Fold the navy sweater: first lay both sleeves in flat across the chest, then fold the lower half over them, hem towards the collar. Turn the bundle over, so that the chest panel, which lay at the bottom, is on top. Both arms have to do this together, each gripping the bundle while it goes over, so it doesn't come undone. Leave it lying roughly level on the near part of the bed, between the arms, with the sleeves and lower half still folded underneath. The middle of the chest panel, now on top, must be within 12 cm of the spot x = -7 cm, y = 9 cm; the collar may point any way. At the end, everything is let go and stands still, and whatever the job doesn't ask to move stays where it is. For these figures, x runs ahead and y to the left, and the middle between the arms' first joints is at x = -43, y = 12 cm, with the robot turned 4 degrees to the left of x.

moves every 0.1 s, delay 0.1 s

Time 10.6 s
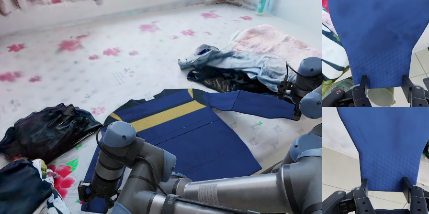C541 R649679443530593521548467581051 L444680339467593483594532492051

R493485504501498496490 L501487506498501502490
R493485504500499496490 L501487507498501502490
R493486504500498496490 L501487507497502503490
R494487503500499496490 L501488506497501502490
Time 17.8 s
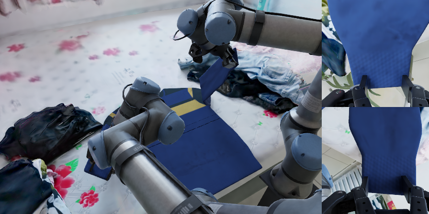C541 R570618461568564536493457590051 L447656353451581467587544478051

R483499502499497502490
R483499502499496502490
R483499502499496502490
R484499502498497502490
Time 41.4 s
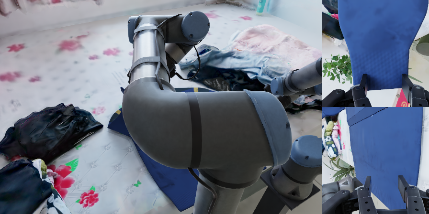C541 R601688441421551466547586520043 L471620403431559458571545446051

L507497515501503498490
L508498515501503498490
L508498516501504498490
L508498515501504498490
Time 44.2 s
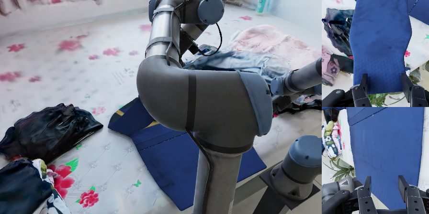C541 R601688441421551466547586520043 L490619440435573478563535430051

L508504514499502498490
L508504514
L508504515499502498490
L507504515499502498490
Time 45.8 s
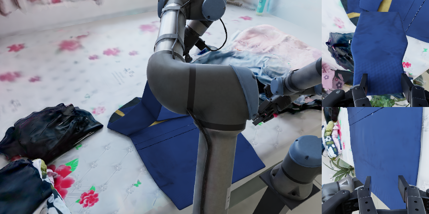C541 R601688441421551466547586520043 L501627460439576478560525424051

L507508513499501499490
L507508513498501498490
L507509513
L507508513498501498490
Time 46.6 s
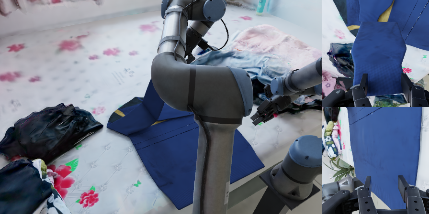C541 R601688441421551466547586520043 L505632469442578477558521421051

L507511512498501498490
L507511512498501498490
L507511512498501498490
L506510512
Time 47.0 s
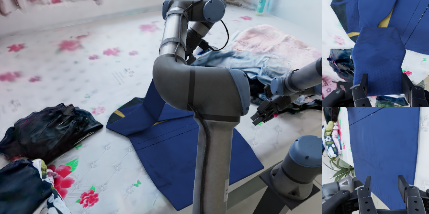C541 R601688441421551466547586520043 L508636473443579476558518420051

L506511512498501498490
L506511511499501498490
L507512511498501497490
L506512511499501497490
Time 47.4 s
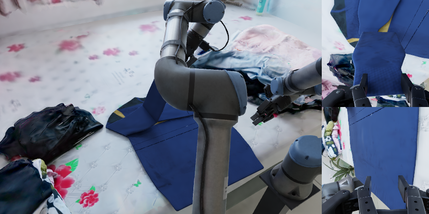C541 R601688441421551466547586520043 L510639478445579475557515419051

L506513511499501497490
L506512511499501498490
L506512511499500498490
L506511511499500498490
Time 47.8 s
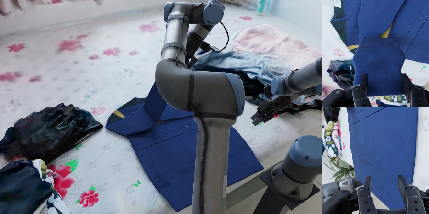C541 R601688441421551466547586520043 L512643482447581475557512419051

L506512510499501496490
L506513510499501496490
L505514510500501495490
L505514510500500496490
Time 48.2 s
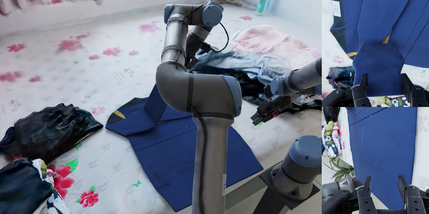C541 R601688441421551466547586520043 L514647485450583475556509418051

L504514510500501495490
L505514510500501496490
L505513510501501495490
L504512509500500496490
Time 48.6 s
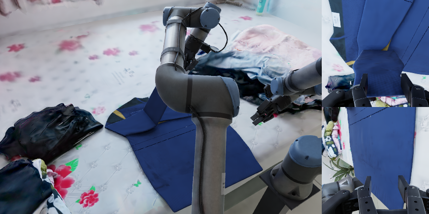C541 R601688441421551466547586520043 L516652489455586475556506417051

L504512509503500491490
L504513509506500487490
L504511507507501488490
L506508507506501490490
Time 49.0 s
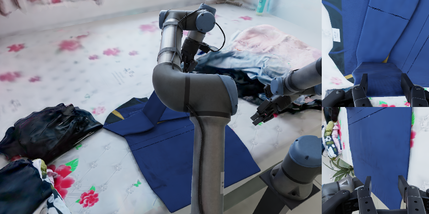C541 R601688441421551466547586520043 L518657492465591480556503417051

L508509507506501491490
L509510507507500489490
L509511506505500493490
L509511506503500496490
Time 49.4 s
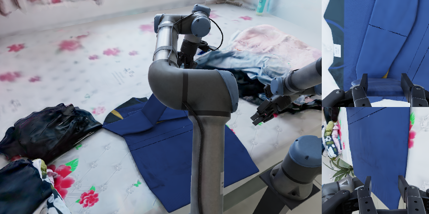C541 R601688441421551466547586520043 L521660494476596487556503417051

L509512507
L510514507501500498490
L510514507
L509514506501500498490
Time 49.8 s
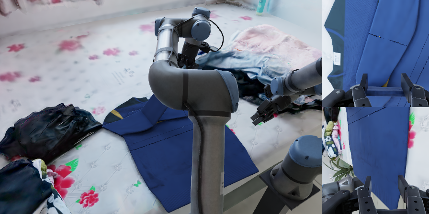C541 R601688441421551466547586520043 L524664497479597490556503417051

L509514506
L508514506501500498490
L509515506
L508515505501500498490
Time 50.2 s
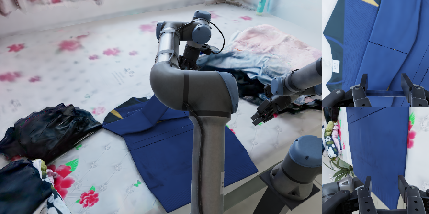C541 R601688441421551466547586520043 L527668499481598491556503417051

L508516505
L508515505501500498490
L508516506
L508515505
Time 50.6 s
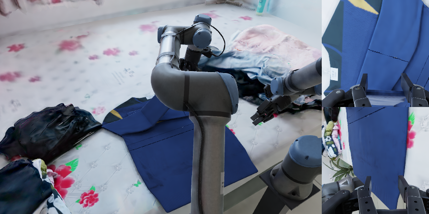C541 R601688441421551466547586520043 L530673501483598492556503417051

L507516505501500498490
L507515505
L507516504501500497490
L505515504
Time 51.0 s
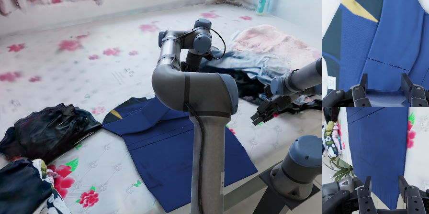C541 R601688441421551466547586520043 L532678503485599493556503417051

L506516504501500498490
L506517505501500498490
L506516504
L506517503501500498490
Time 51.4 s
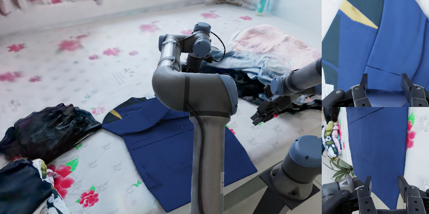C541 R601688441421551466547586520043 L534683504487599494557503418051

L505517503
L505518502501500499490
L504516503501500499490
L504517503
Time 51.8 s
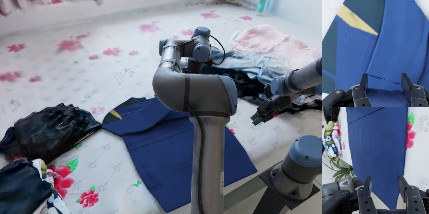C541 R601688441421551466547586520043 L536689506489599496557503418051

L504517503501500498490
L504517503
L504517502
L502516502501501499490
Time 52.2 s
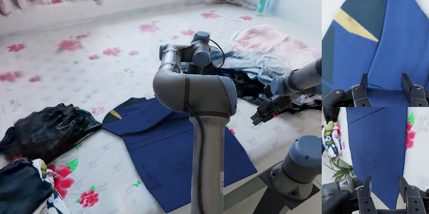C541 R601688441421551466547586520043 L537695507491600497557503418051

L502518502
L502518501
L502517502
L502518501500500499490
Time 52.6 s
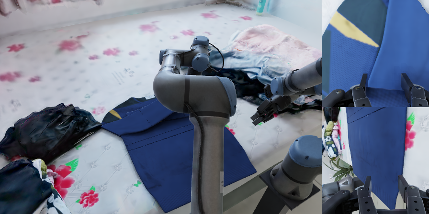C541 R601688441421551466547586520043 L538700507491600498556503417051

L503518501
L502517501
L501518500
L500513499
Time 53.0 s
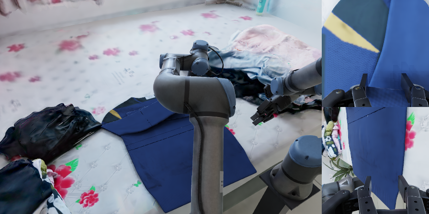C541 R601688441421551466547586520043 L539706508492600498556503417051

L500509499
L500505499
L500504500500500500519
L500503500500500500519
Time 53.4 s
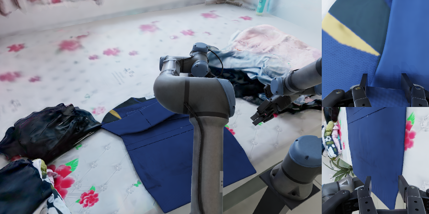C541 R601688441421551466547586520043 L539709508492600498556503417051

L500502500500500500519
L500502499500500500513
hold
hold
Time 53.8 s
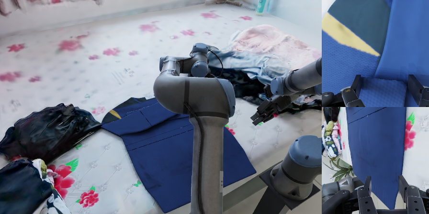C541 R601688441421551466547586520043 L539709508492600498556503417070

hold
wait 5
L500493500
L500487500
L500482500
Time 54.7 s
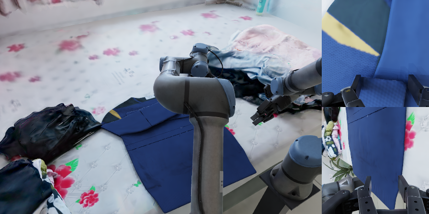C541 R601688441421551466547586520043 L539708508492600498556503417070

L500483501
L500483501500500500482
L500483500500500500482
L500482500500500500483
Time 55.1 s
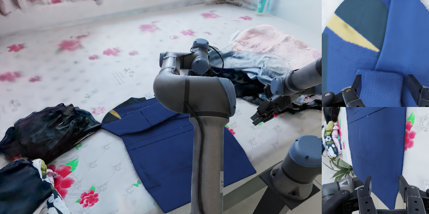C541 R601688441421551466547586520043 L539702508492600498556503417061

L500483500
L500483501
L500483500
L500482500
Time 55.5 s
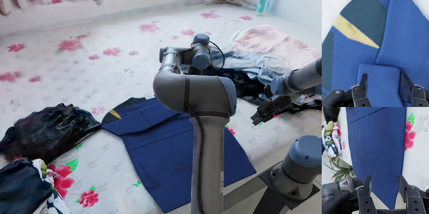C541 R601688441421551466547586520043 L539697508492600498556503417051

L500483500
L500489501
L500495501
hold
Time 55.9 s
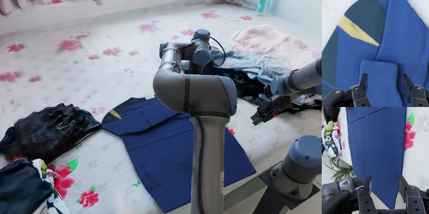C541 R601688441421551466547586520043 L539691508492600498556503417051

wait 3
L501500498
L505500495
L509499490501500501500
L515497485502501502500
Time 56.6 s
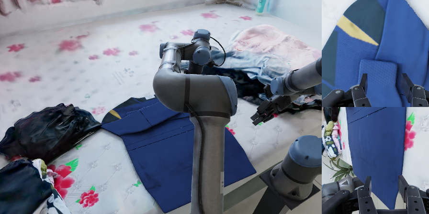C541 R601688441421551466547586520043 L539692507492600498556503417051

L519496478503502503500
L523496472503503503500
L525496466504503503500
L527496460505503504500
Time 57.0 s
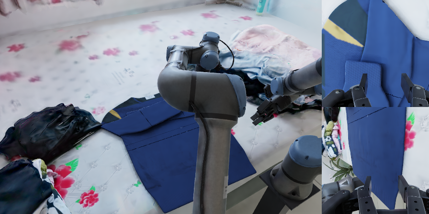C541 R601688441421551466547586520043 L546690499489599502554508416051

L528496453505503504500
L527496446505503504500
L525497440506503504500
L523499433507504504500
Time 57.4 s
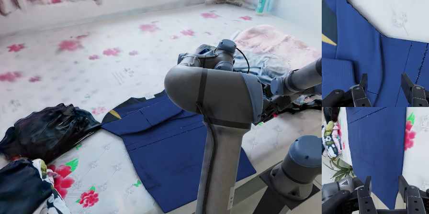C541 R601688441421551466547586520043 L555689481484598509550516415051

L520500428507504504500
L516501423507504504500
L511502420508504504500
L506504417508504503500
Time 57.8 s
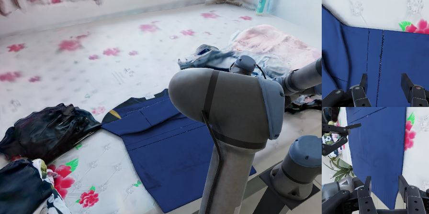C541 R601688441421551466547586520043 L562689454480596519545526414052

L501505416508504503500
L496507415508503502500
L491508416508503502500
L485509417508503502500
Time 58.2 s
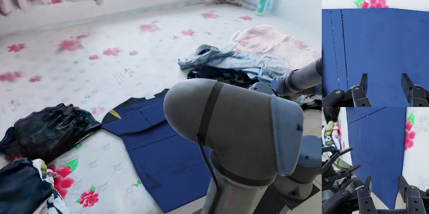C541 R601688441421551466547586520043 L561692420478593531539537416052

L482509421508503502500
L478510425507503501500
L476511431507503500500
L475511436506503500500
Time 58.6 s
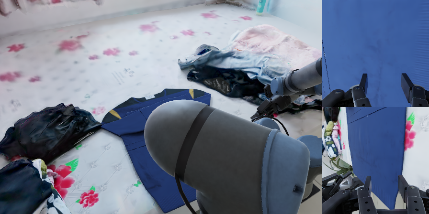C541 R601688441421551466547586520043 L554695395478589539536545418052

L475510443506502501500
L476509451505502501500
L478508459505502500500
L482507467504502500500
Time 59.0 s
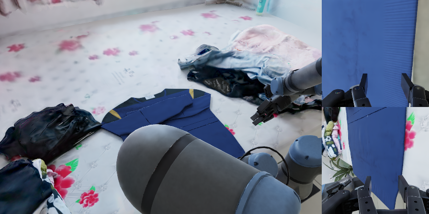C541 R601688441421551466547586520043 L544698376479586546533551420052

L486505476
L491503486
L496502494
L499501498
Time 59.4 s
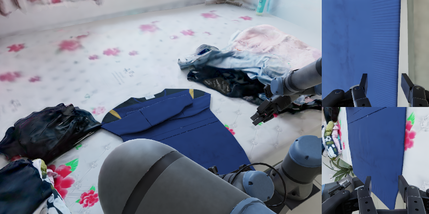C541 R601688441421551466547586520043 L540700368479585549532553421052

hold
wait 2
L502505498505500502500
L505510497511500504500
L507513496514500506500
